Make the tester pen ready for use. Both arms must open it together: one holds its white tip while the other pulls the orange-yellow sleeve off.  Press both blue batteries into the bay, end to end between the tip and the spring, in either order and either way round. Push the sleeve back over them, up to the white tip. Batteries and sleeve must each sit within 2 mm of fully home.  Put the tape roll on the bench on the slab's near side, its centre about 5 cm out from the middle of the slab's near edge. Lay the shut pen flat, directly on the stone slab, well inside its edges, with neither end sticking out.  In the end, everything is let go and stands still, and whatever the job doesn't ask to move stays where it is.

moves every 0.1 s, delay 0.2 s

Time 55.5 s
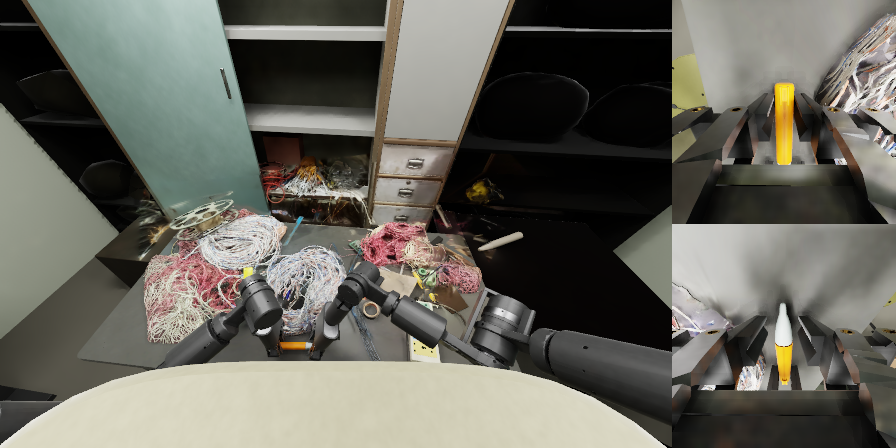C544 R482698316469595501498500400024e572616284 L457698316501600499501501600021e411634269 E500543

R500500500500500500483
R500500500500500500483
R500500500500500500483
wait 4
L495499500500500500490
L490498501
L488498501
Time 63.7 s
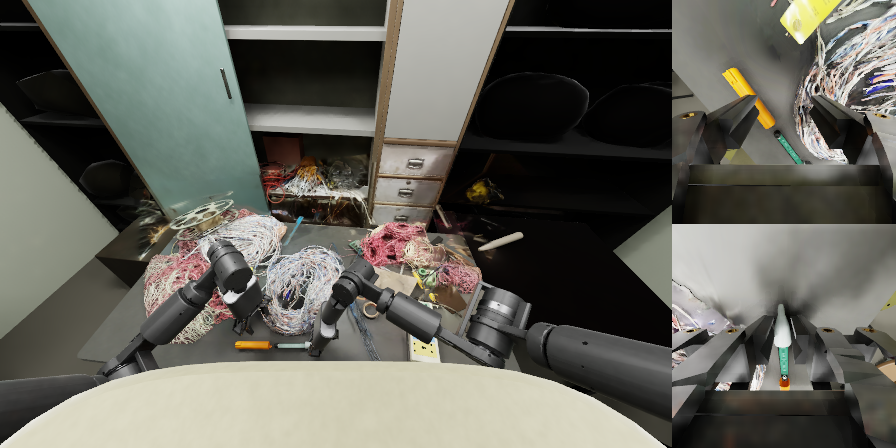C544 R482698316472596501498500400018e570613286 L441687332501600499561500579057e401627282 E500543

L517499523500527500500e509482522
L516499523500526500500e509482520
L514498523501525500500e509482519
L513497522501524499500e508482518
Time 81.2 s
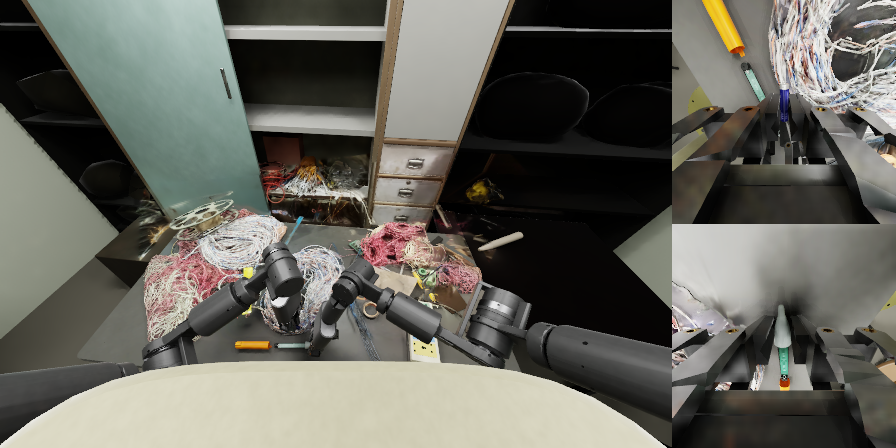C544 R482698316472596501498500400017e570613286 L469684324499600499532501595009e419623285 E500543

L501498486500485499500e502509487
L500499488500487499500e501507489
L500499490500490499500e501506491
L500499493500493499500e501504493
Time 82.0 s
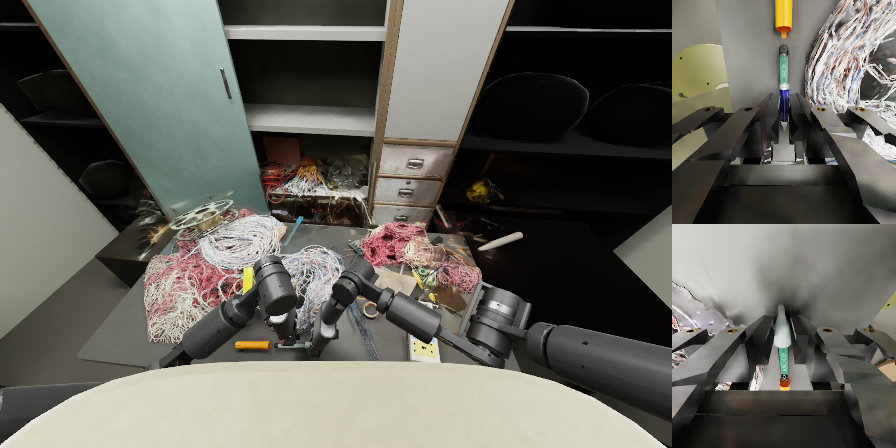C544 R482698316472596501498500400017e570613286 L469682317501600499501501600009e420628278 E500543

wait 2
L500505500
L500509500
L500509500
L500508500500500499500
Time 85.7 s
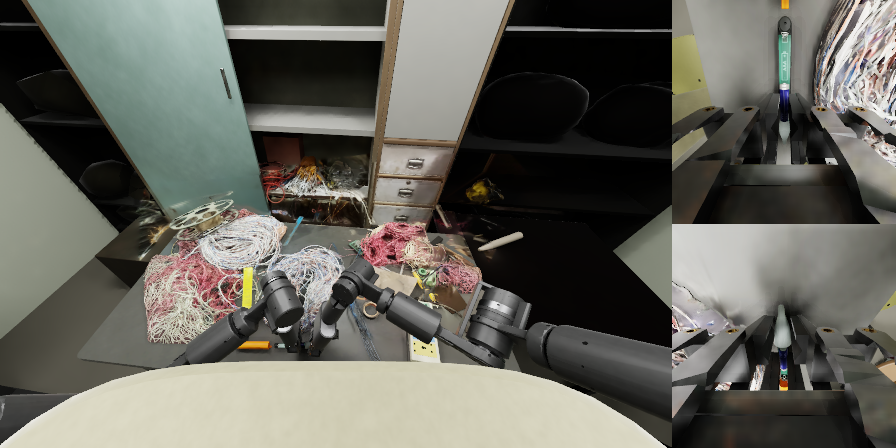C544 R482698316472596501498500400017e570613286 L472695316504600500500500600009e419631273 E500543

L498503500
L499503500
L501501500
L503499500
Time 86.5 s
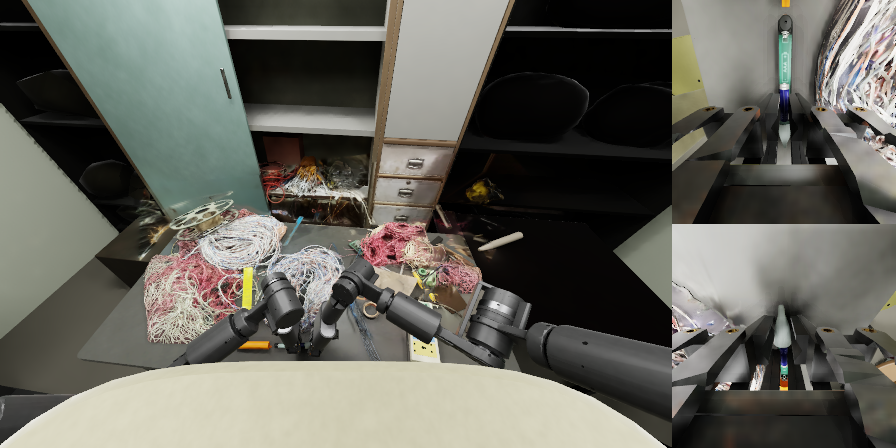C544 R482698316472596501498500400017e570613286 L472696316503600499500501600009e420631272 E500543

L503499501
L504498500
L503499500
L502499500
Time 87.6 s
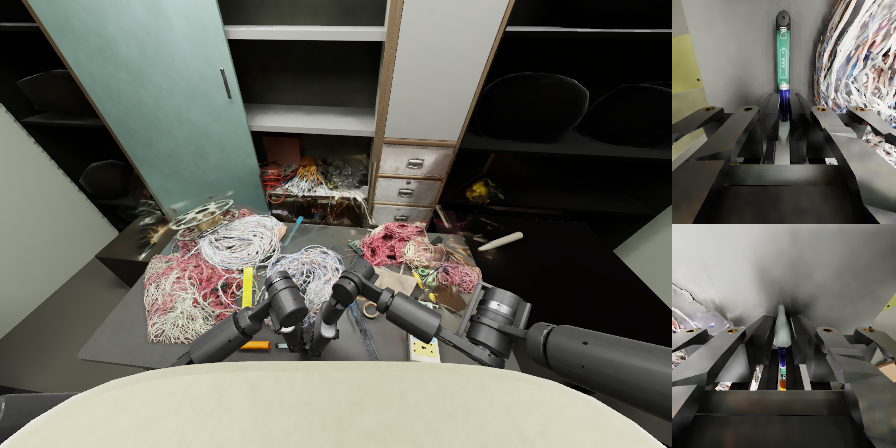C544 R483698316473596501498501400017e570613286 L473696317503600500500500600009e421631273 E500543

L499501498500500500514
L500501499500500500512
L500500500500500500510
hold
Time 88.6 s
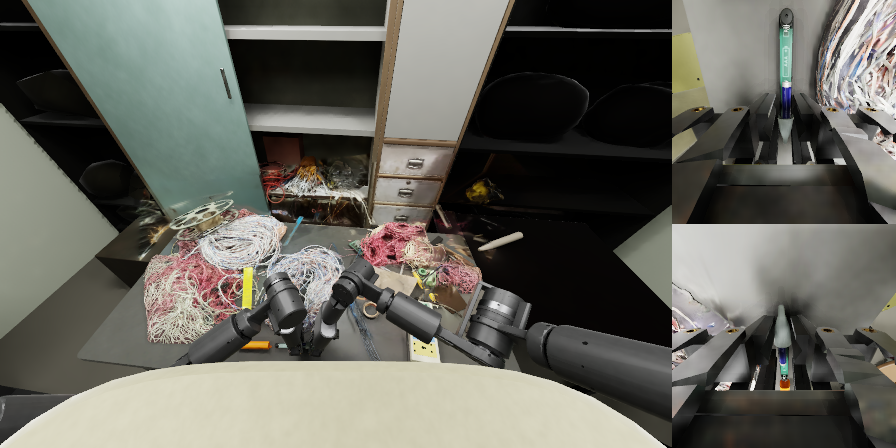C544 R482698316473596501498501400017e570613286 L473695316503600499500500600020e421631273 E500543

L500486502
L500486503
L499486504
L499486504
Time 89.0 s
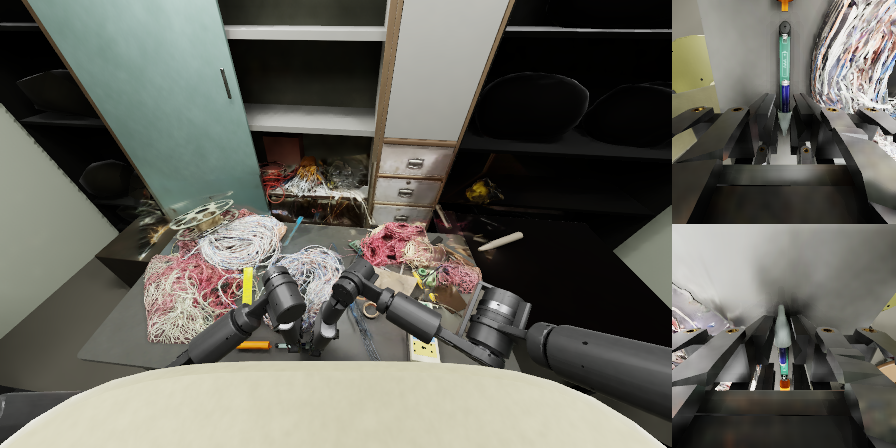C544 R482698316473596501498501400017e570613286 L473689317503600500500500600020e422629274 E500543

L500489503
L500489503500500500505
L499487503500501500505
L498486504
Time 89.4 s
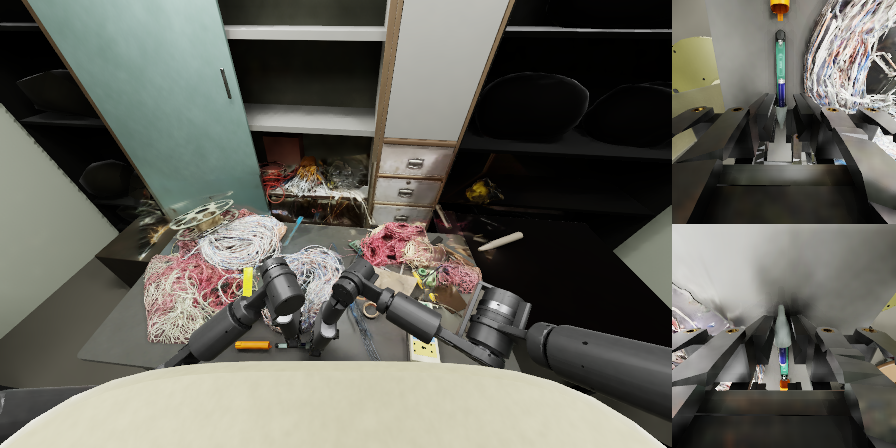C544 R482698316473596501498501400017e570613286 L472684318503600500500500600021e423628277 E500543

L499492503
L500498501
hold
hold
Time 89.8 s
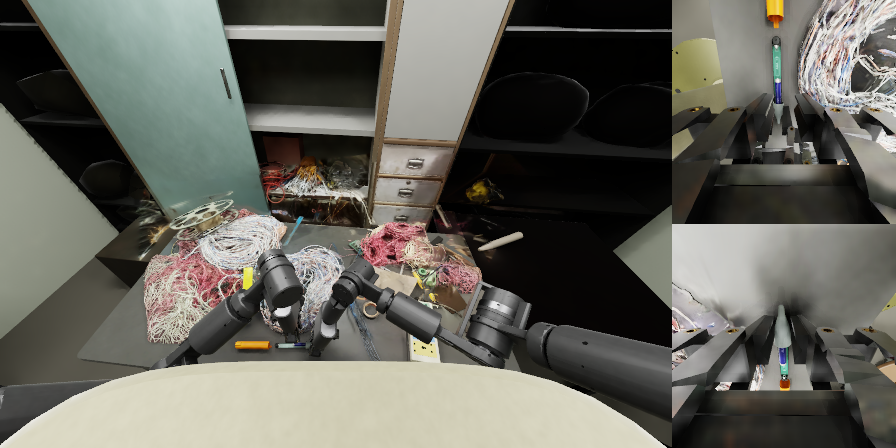C544 R482698316473596501498501400017e570613286 L472680320503600500501500600023e424626279 E500543

L500501503e500498503
L500503512500504501500e498494510
L498507523500509502500e496488519
L495508533500511503500e494482526
L491509541500511503500e492477531
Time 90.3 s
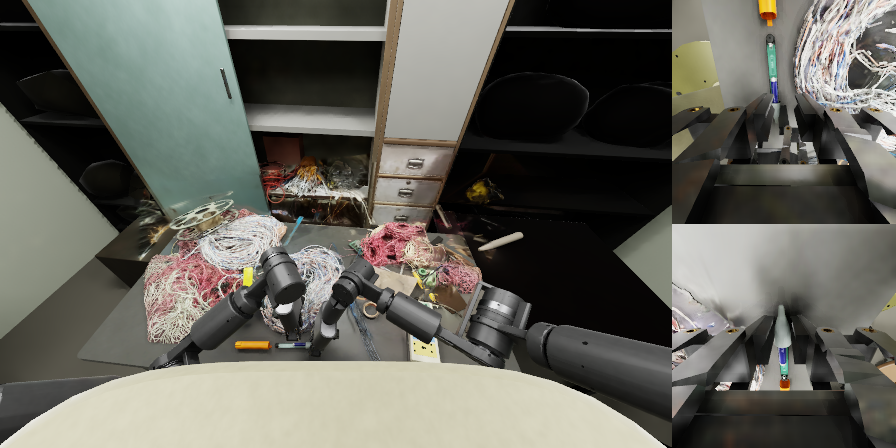C544 R482698316473596501498501400017e570613286 L473682324502600499508500600023e423623283 E500543

L488507547500511502500e490473533
L483504549500510501500e489470533
L481501549500507500500e489468531
L480498546500505499500e490469527
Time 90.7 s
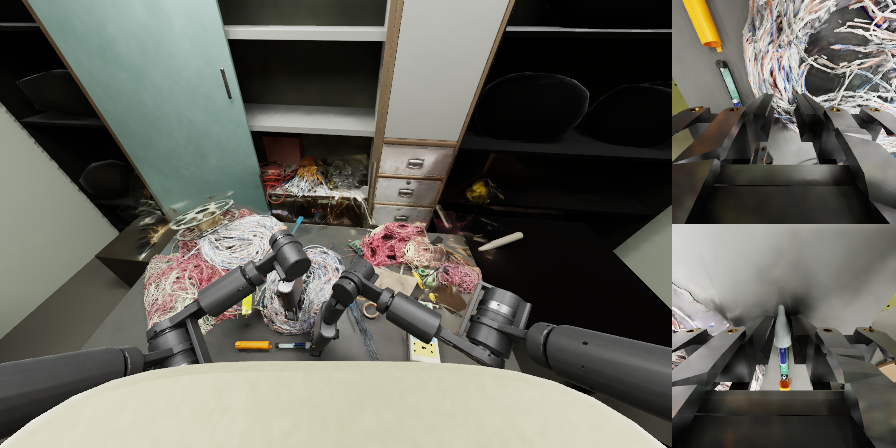C544 R482698316473596501498501400017e570613286 L468686342499600499525501597023e420613295 E500543

L481495541501504499500e492472522
L485494532e494478516
L491496519501501499500e497486509
L497498507e497496503
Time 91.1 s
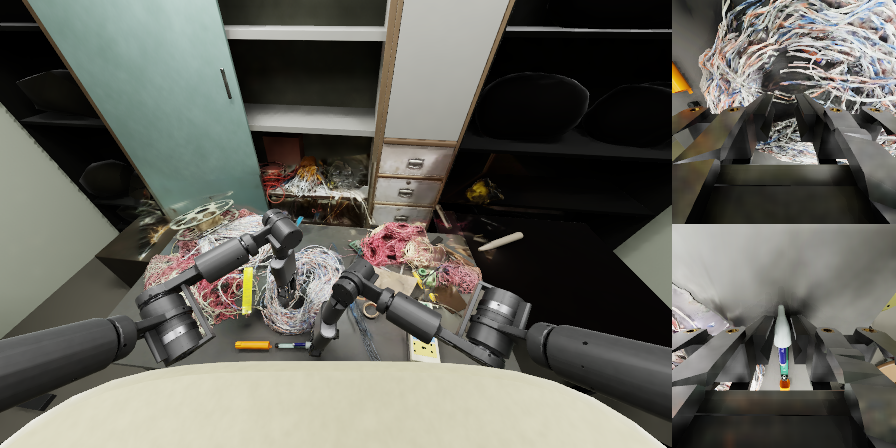C544 R482698316473596501498501400017e570613286 L460685359499600499531501595023e417603304 E500543

hold
hold
hold
hold
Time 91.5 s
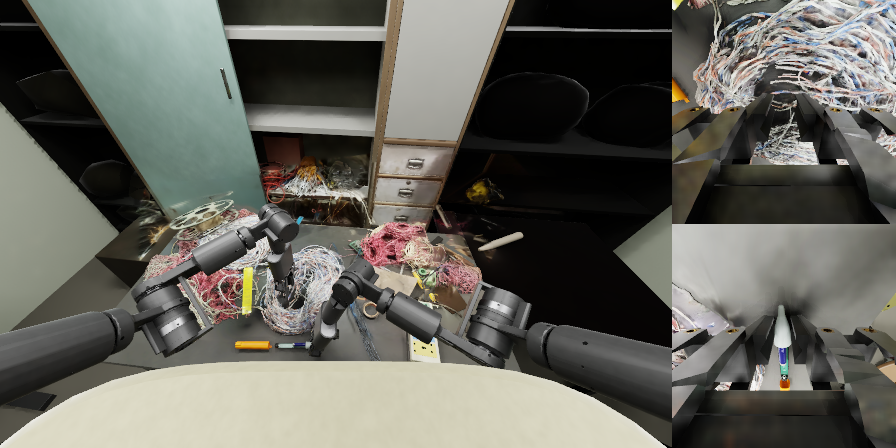C544 R482698316473596501498501400017e570613286 L459684361500600500531500595023e416601306 E500543

L500506500
L501512500
L501514500
L501513500
L501512500e500496503
L501507500e498495504
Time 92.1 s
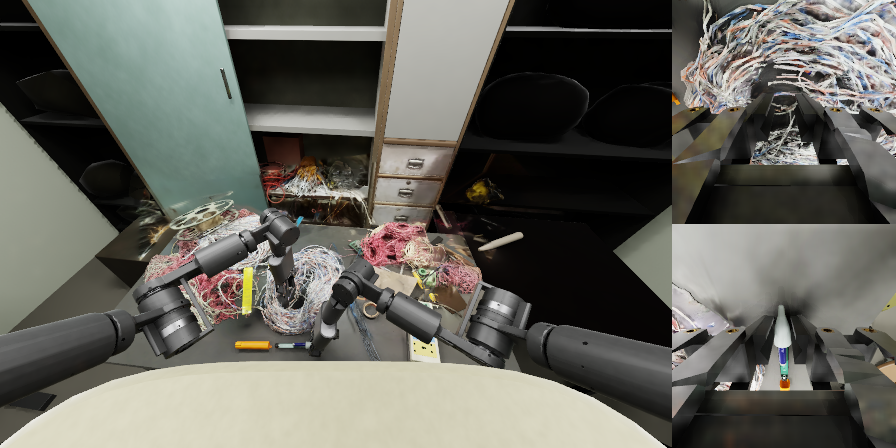C544 R482698316473596501498501400017e570613286 L459689361500600500531500595023e416601305 E500543

L500505501
L500508501
L501509500
L501507500
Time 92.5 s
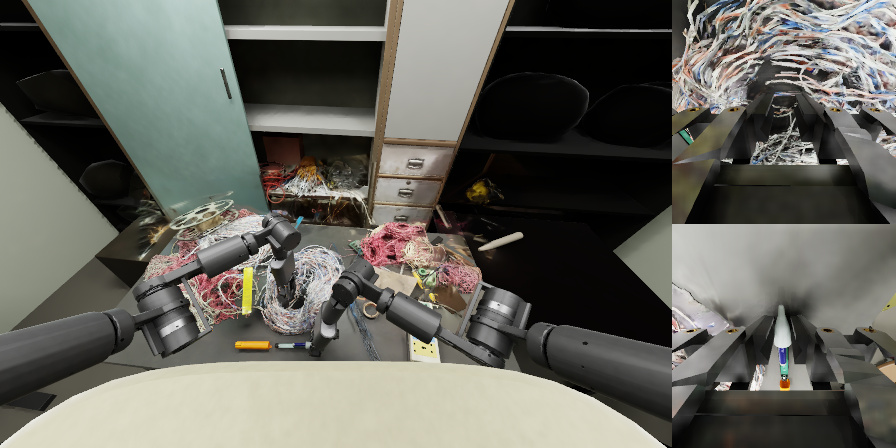C544 R482698316473596501498501400017e570613286 L459693361500600500531500595023e416600306 E500543

L500507500
L500506500
L500505500
L500505500
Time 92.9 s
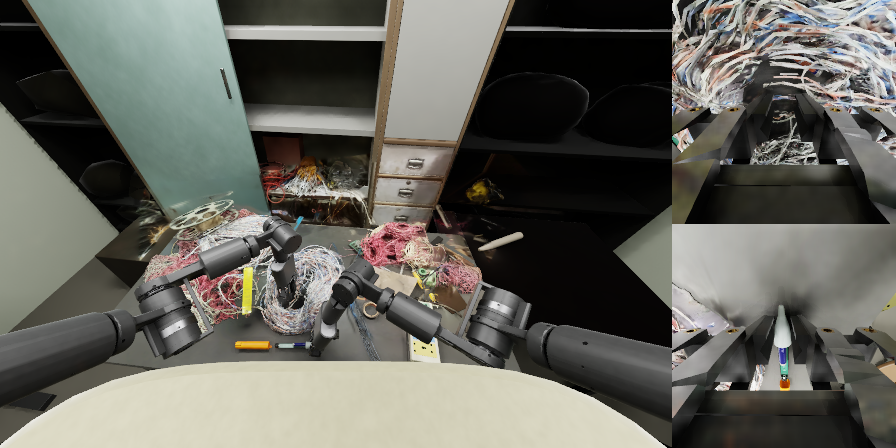C544 R482698316473596501498501400017e570613286 L460696361500600500531500595023e417601306 E500543

L500505500
L500504500
L500502500
L501502501
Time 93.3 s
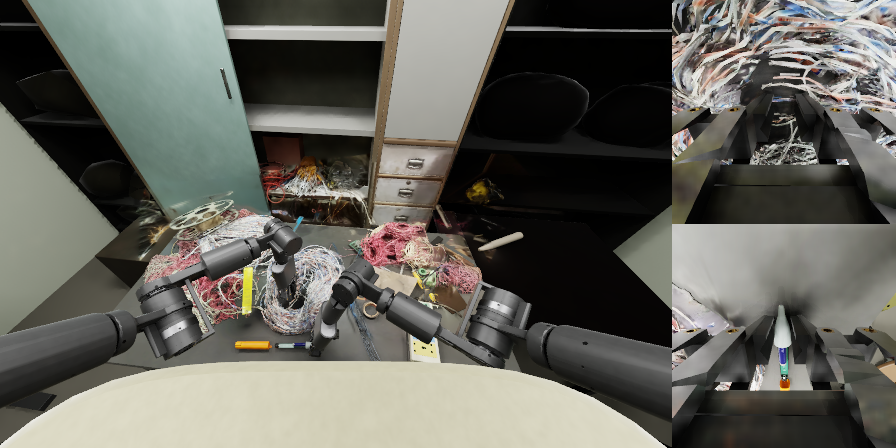C544 R482698316473596501498501400017e570613286 L459698361500600500531500595023e418601305 E500543

L501502502
L500501503
L500501503
L500501502
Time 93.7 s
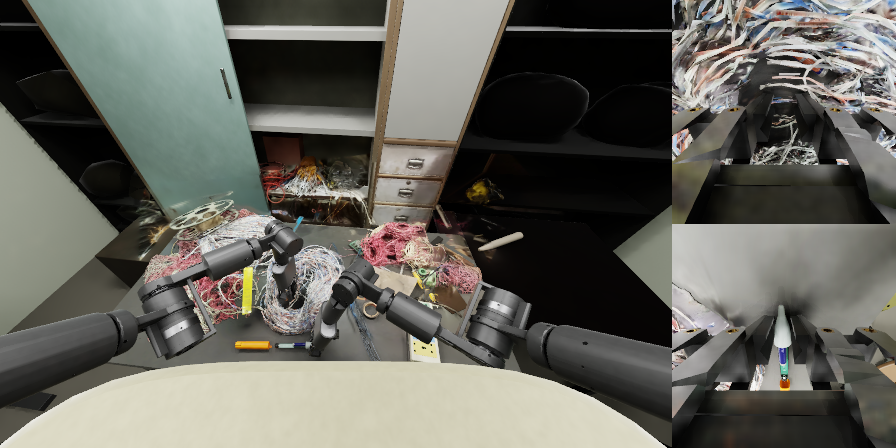C544 R482698316473596501498501400017e570613286 L459699362500600500531500595023e419600305 E500543

L500501503
L500500503
L501499503
L500500504
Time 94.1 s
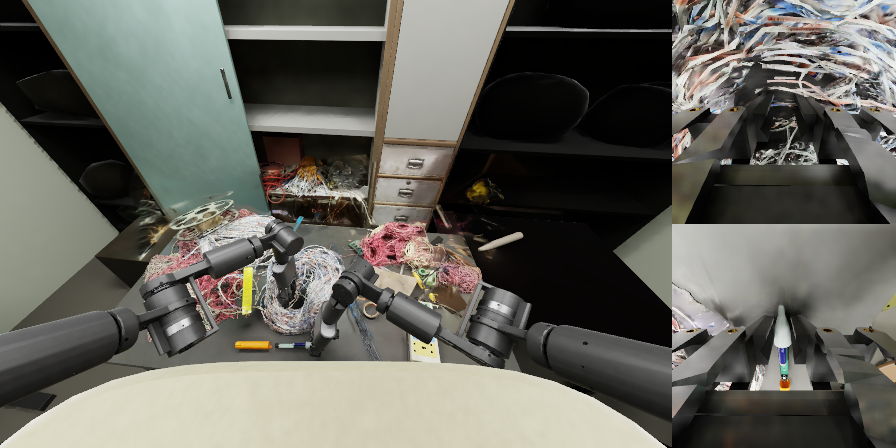C544 R482698316473596501498501400017e570613286 L459699363500600500531500595023e421598306 E500543

L500500504
L501499503
hold
hold
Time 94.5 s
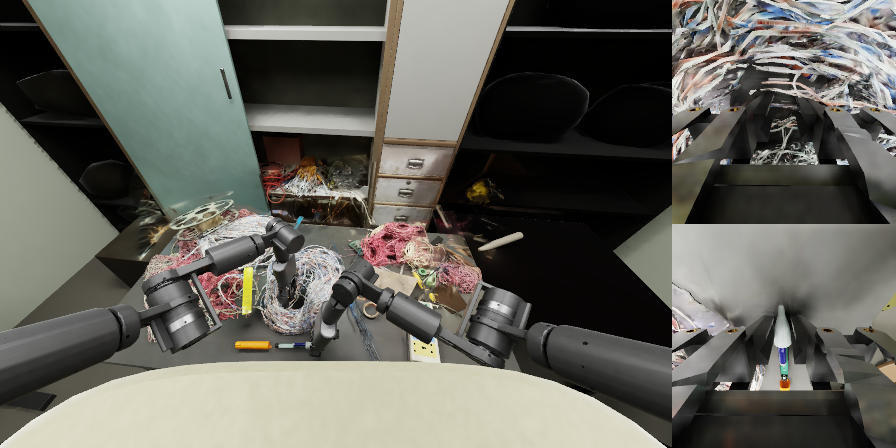C544 R482698316473596501498501400017e570613286 L459699364500600500531500595023e422597307 E500543

hold
hold
L499501501499500500516
L498501502500500500516
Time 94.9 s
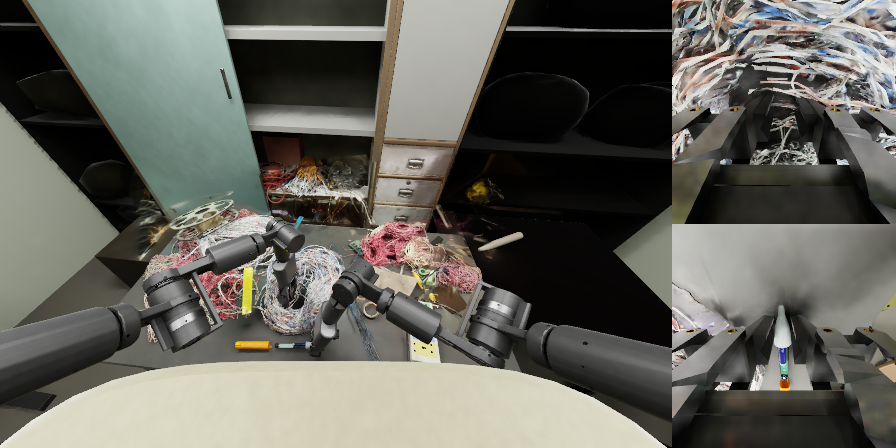C544 R482698316473596501498501400017e570613286 L460699364500600500531500595023e423596307 E500543

L499500503500499500511
L499501502
L500500503
L499501502
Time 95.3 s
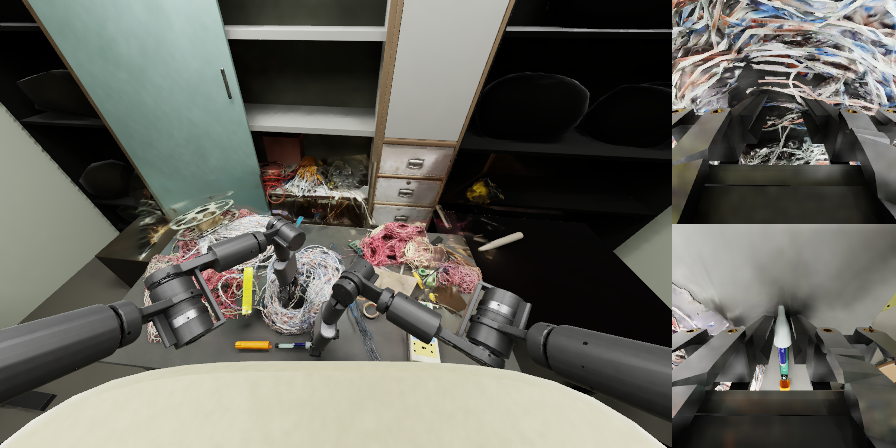C544 R482698316473596501498501400017e570613286 L460699365500600499532501595037e424594307 E500543

L500500502e496501501
hold
Le495503500
Le495504500
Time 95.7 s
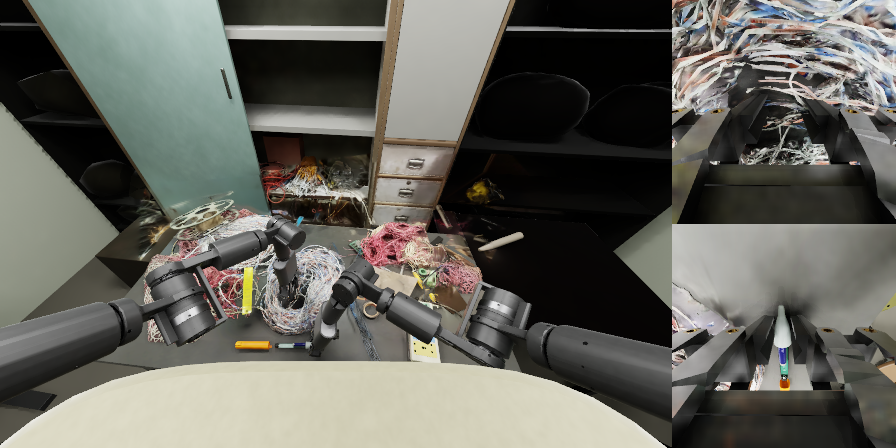C544 R482698316473596501498501400017e570613286 L460699365501600498531501595037e425593308 E500543

Le495504500
L498501502502500499500e487512498
L498502503504500499500e481518496
L495504503504500500500
L496503504503500499500
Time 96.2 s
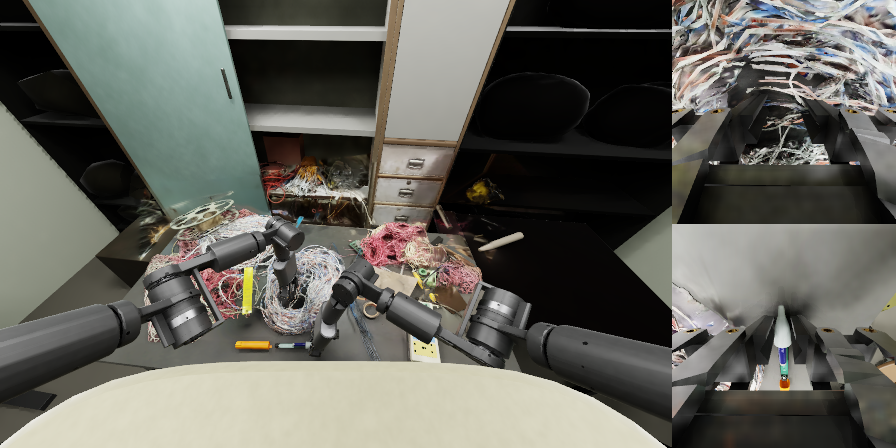C544 R482698316473596501498501400017e570613286 L460699365502600501531499595037e422596307 E500543

L496502505503500499500
L497502504
L498502503
L499502502
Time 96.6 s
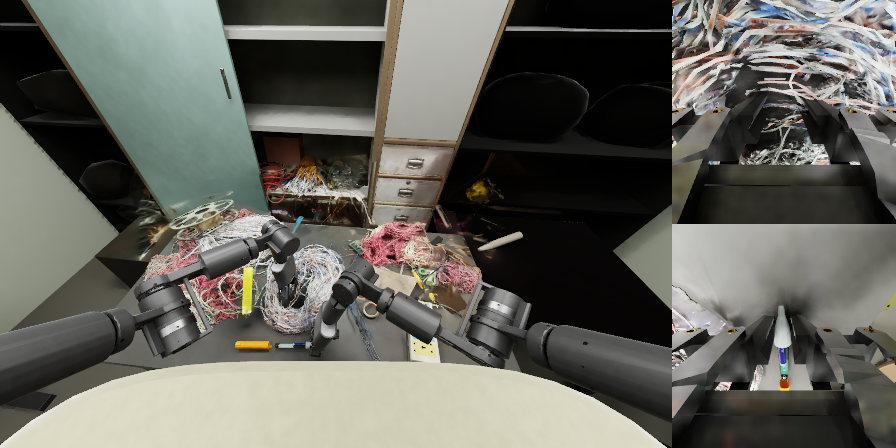C544 R483698316473596501498501400017e570613286 L460699366503600504532495595037e417600306 E500543

L499501502
L499501503
L500501502
L500502502
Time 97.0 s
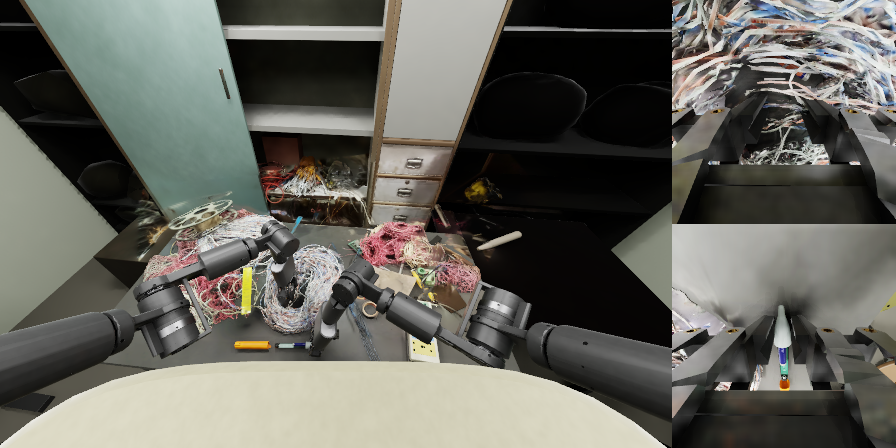C544 R482698316473596501498501400017e570613286 L459699366503600504532495595037e416600306 E500543

L499501502
L499501502
L500501502
L499501502
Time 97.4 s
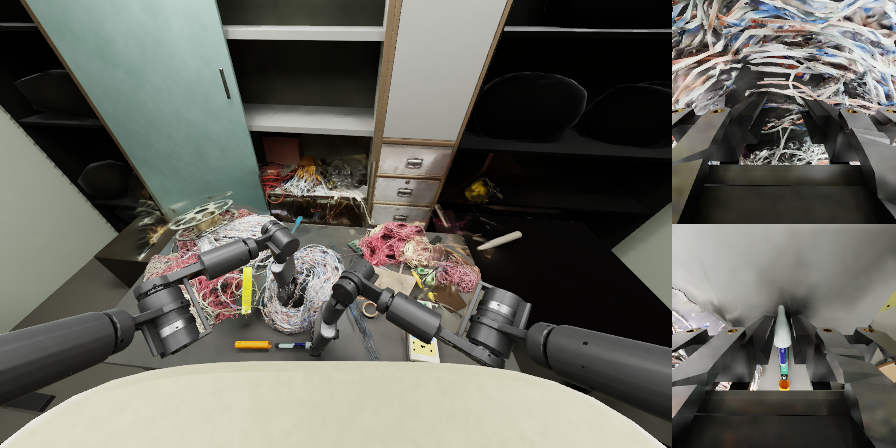C544 R482698316473596501498501400017e570613286 L459699366503600504532495595037e416600306 E500543

L499501501
hold
hold
hold
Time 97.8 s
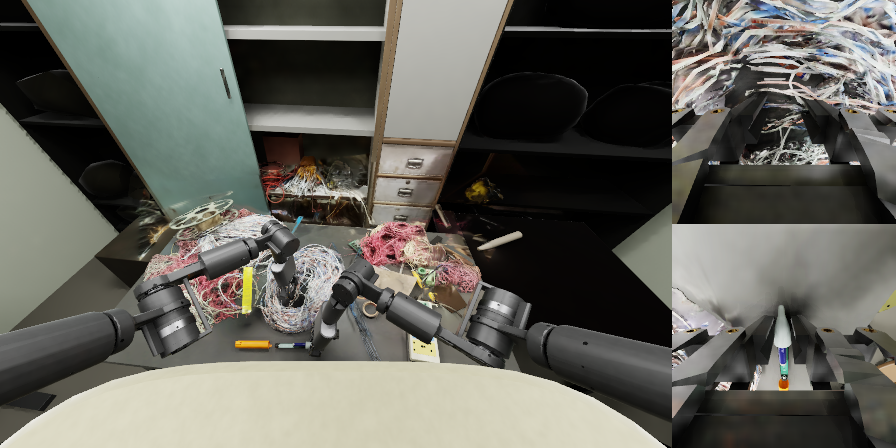C544 R482698316473596501498501400017e570613286 L460699366503600505532495595037e417600306 E500543

L499501501
L498501501
L497501501
L498501501
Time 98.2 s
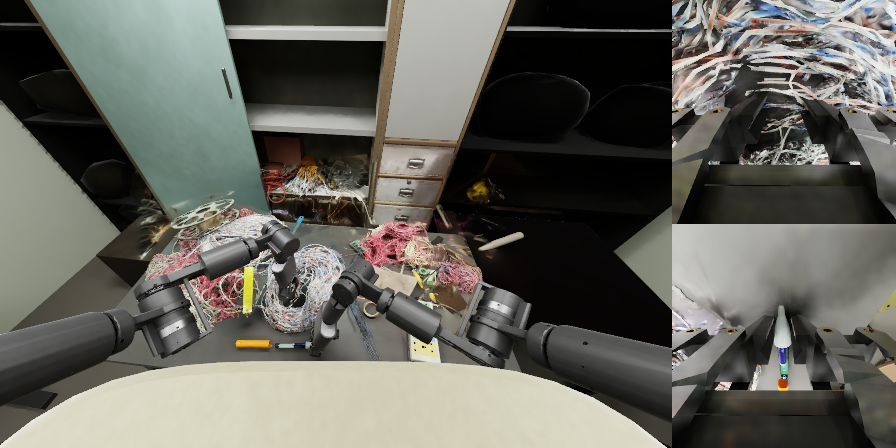C544 R482698317473596501498501400017e570613286 L460699366504600505533494594037e417600307 E500543

L498502503
L495505508e503499500
L493507513e505497501 B493499504
L489509514503499502500e505497501 B492499502
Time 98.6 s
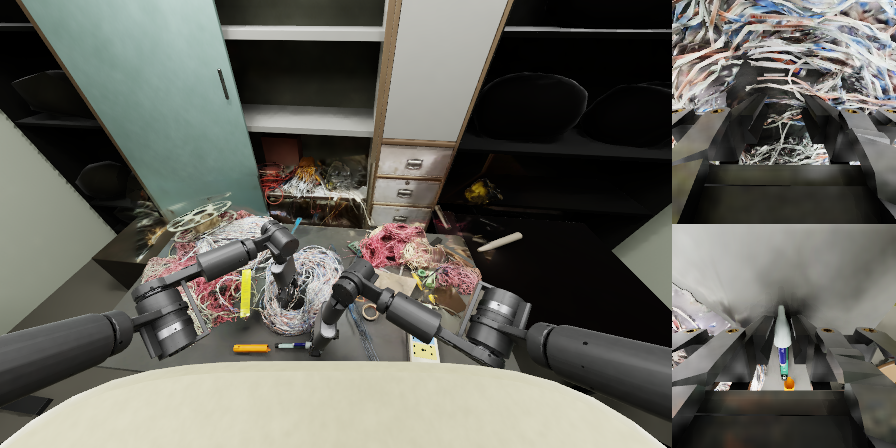C543 R479698318473596501499501400017e567614287 L457698364504600503531496595037e412602305 E500543

L498501506e502498501 B494499501
L483510519504498503500e503496502
L494502507
L488505515503498502500
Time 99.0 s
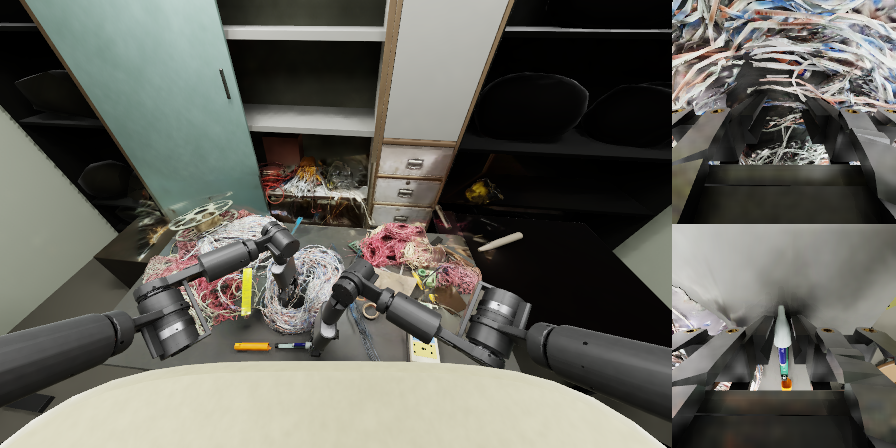C543 R479698317473596501499501400017e567614287 L457699364504600503532496595037e413601306 E500543

L497501505
L498500502
hold
hold
